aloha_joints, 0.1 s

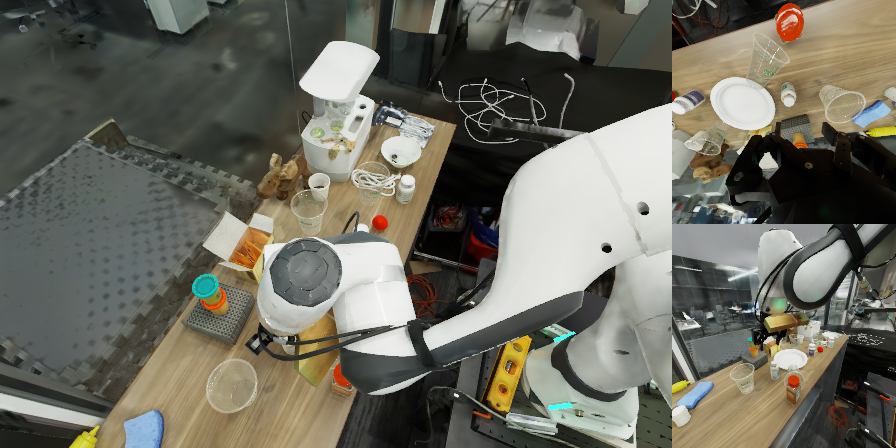R joints 18 9 4 -124 -19 144 48, 577 202 190, 28 -7 -96, 23 97 0, 69. Camera 387 364 835, 23 -52 -82, -91 -41 0
[0.313, 0.150, 0.065, -2.171, -0.328, 2.518, 0.830, 0.84]

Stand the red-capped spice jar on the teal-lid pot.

[0.355, 0.052, 0.068, -2.293, -0.390, 2.511, 1.046, 0.85]
